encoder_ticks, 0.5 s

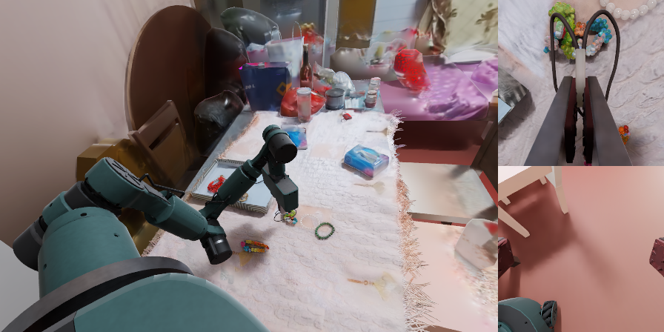R joints 68 -84 70 132 -19 -61 -157, 353 -413 39, 64 1 -77, -1 -100 -3, 86. L joints -121 -82 107 -112 -17 128 -8, 520 429 75, 1 0 -100, -28 -96 0, 2. Base. Head 52 42. Camera 189 40 668, 42 67 -62, 76 -63 -16
2824,1094,2840,3549,1826,1353,264,86,668,1118,3269,772,1859,3501,1958,2,0,0,2048,2641,2531

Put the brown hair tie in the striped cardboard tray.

2824,1094,2840,3549,1826,1353,264,86,596,1169,3239,779,1781,3541,2053,0,0,0,2048,2640,2531
